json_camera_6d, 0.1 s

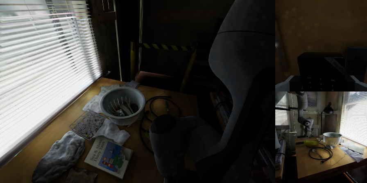R 132 335 400, 23 89 39, 29 -45 85, 55. Camera 607, 1 -77 -63
{"arm": {"position": [0.132, 0.335, 0.400], "rotation": [-0.930, 0.085, 0.358, 0.286, -0.446, 0.848], "gripper": 0.055}}

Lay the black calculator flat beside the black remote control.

{"arm": {"position": [0.135, 0.352, 0.411], "rotation": [-0.930, 0.081, 0.360, 0.289, -0.445, 0.848], "gripper": 0.044}}
